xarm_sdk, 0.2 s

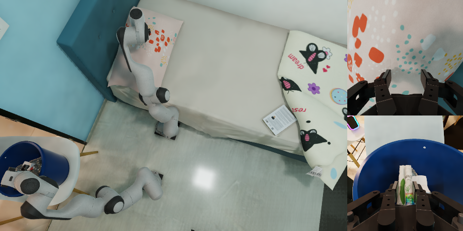R -652 -404 551, -69 -7 -72, -9 100 -2, 24. L -354 680 481, -14 23 -96, -87 -50 0, 51. Camera 151 -154 1742, -9 27 -96, 95 31 0
right.set_servo_cartesian([-651.7, -404.2, 550.6, -178.5, -43.8, -176.1])
right.set_gripper_position(242)
left.set_servo_cartesian([-354.3, 679.8, 480.7, 179.8, 15.8, -60.3])
left.set_gripper_position(511)

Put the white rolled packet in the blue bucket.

right.set_servo_cartesian([-675.0, -397.1, 514.0, -179.6, -42.7, -175.2])
right.set_gripper_position(4)
left.set_gripper_position(510)
